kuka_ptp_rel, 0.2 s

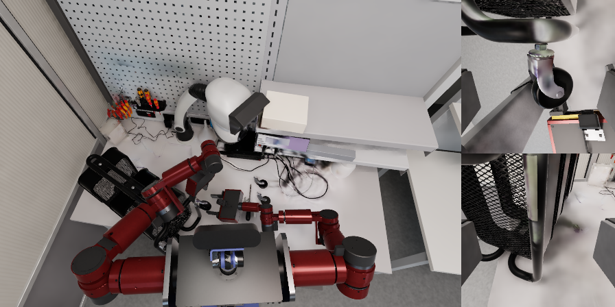R joints 141 -83 -6 86 9 -13 -135, 337 71 279, 23 91 -36, 97 -24 1, 74. L joints -155 -121 146 -57 -56 129 -132, 341 122 425, -27 23 -93, 75 -55 -36, 78. Camera -95 -1 1496, 51 -2 -86, -4 -100 0

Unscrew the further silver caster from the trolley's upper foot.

R: PTP_REL {A1 -2.63, A2 -1.84, A3 1.44, A4 -3.82, A5 -0.92, A6 2.36, A7 -1.91}
R: GRIP(68.9)
L: PTP_REL {A1 0.65, A2 -0.05, A3 0.24, A4 0.47, A5 0.31, A6 -0.13, A7 0.31}
